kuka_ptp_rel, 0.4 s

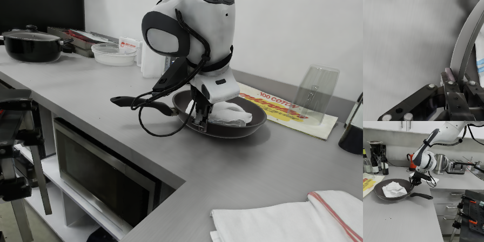R joints -24 42 19 -116 37 169 -1, 630 -47 42, 29 29 -91, 66 63 41, 6. Camera 314 -510 312, 42 80 -43, 91 -40 14

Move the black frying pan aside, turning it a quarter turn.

PTP_REL {A1 -2.07, A2 -3.49, A3 0.80, A4 0.39, A5 -7.62, A6 -10.20, A7 -7.12}
GRIP(0.0)
